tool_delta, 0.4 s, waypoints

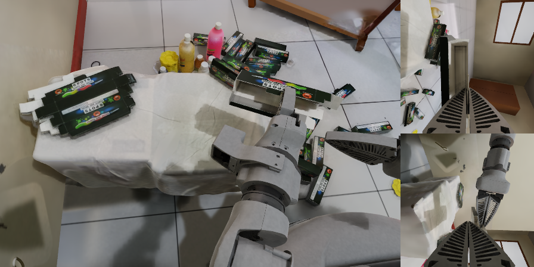R 293 425 198, -91 14 38, -12 -99 9, 0. L 200 390 277, 38 23 89, -3 -97 26, 3. Camera 908, 5 90 43, 100 -6 0

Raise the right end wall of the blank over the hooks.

R498502512500500500500 L501502501500500499497
